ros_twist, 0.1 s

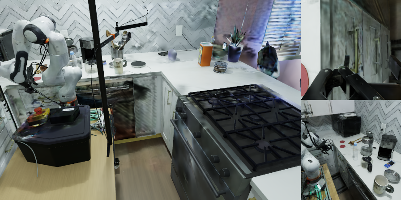R 230 280 0, 52 -36 -77, -83 -1 -56, 68. Camera -1355 -348 727, 85 -16 -50, -19 -98 0

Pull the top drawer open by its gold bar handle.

twist: {linear: {x: 0.094, y: -0.050, z: -0.125}, angular: {x: 0.04, y: 0.02, z: -0.03}}
gripper: {position: 0.045}
